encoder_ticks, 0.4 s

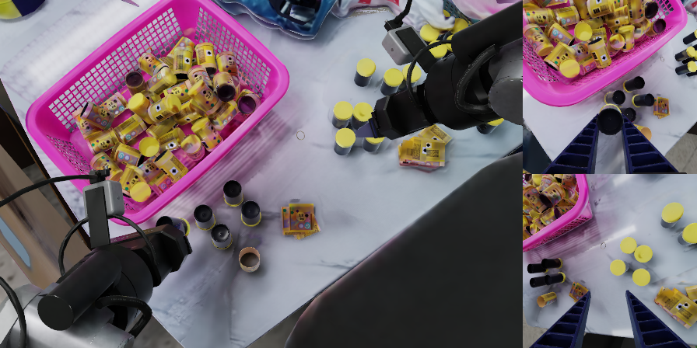R joints 8 -49 -5 -125 -58 71 -58, 316 -291 130, 44 26 -86, -14 -93 -35, 47. L joints -39 49 -54 -110 47 47 48, 376 25 109, 36 -55 -76, -45 -81 37, 28. Camera 143 43 899, 26 -20 -94, -61 -79 0
2134,1487,1996,626,1393,2858,1387,47,1604,2608,1436,794,2583,2579,2597,28

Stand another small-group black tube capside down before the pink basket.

2210,1501,2085,639,1616,2705,1223,48,1545,2495,1361,820,2386,2783,2533,17
